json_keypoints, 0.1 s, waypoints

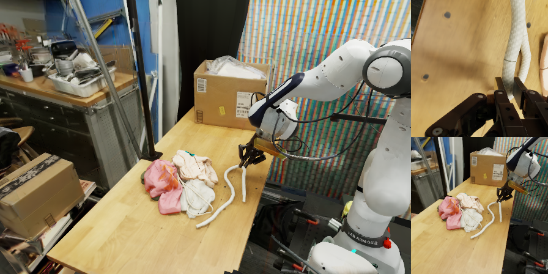R 479 -83 60, 38 27 -88, 75 47 47, 12. Camera 125 773 784, 46 -71 -54, -84 -54 0
{"arm": {"points": [433.4, -115.6, 165.9, 467.4, -90.8, 52.4, 491.2, -75.8, 67.3]}}

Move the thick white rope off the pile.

{"arm": {"points": [432.7, -146.8, 136.7, 482.6, -116.7, 31.2, 497.0, -107.9, 42.5]}}
